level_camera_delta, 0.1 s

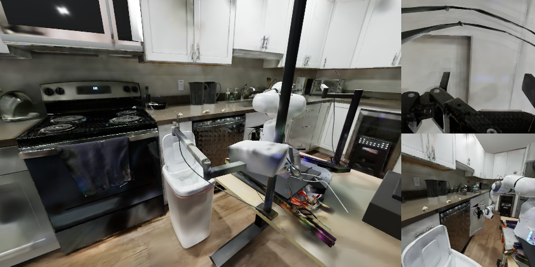R 580 570 1618, -11 -1 99, 0 -100 -1, 84. Camera 323, 0 34 94, 100 0 0

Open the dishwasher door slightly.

R517491502505502501503
